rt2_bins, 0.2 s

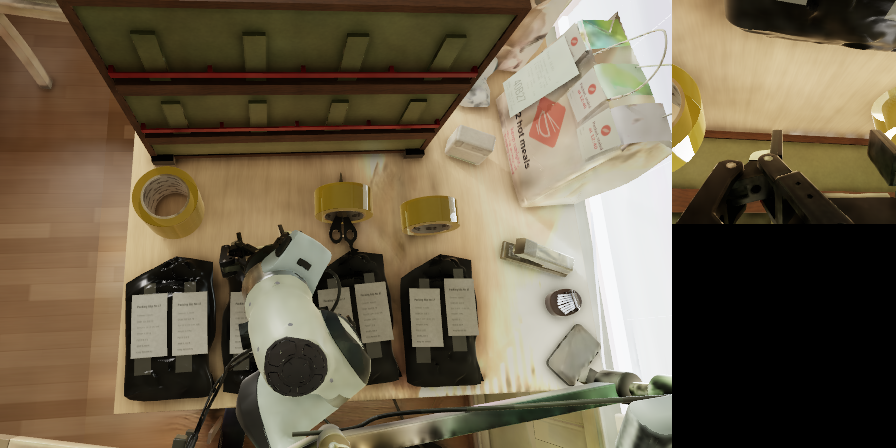R 658 -58 103, 58 24 -78, -36 93 1, 65. Camera 469 -108 899, 28 -9 -96, 14 -98 13

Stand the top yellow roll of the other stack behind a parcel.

0 135 147 135 130 125 130 65
